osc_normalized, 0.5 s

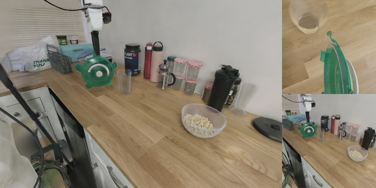R 407 227 260, -9 -13 -99, -37 -92 16, 9. Camera 83 -343 394, 65 58 -49, 68 -74 3

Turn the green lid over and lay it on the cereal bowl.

[0.109, -0.364, 0.090, -0.001, 0.005, 0.134, 1.00]
